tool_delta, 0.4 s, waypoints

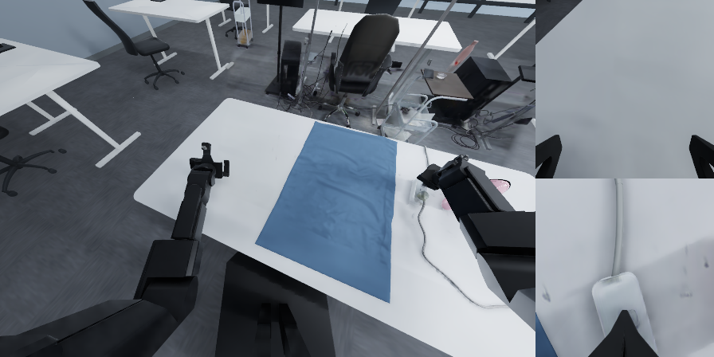R 640 547 295, 30 92 26, 65 0 -76, 0. L -237 517 391, -7 54 84, 99 13 0, 100. Base. Camera 590, -1 86 51, 100 1 0

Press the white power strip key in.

R489505508498497501500 L500500500500500500499 B500500500
